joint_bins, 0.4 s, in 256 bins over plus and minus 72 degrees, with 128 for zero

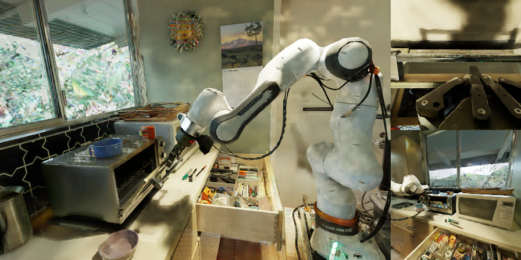R joints 24 -11 -17 -140 -11 165 8, 594 86 199, 57 8 -82, -14 99 0, 0. Camera 193 758 508, 37 -90 -22, -93 -37 -5

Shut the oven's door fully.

131 141 126 151 139 113 120 0
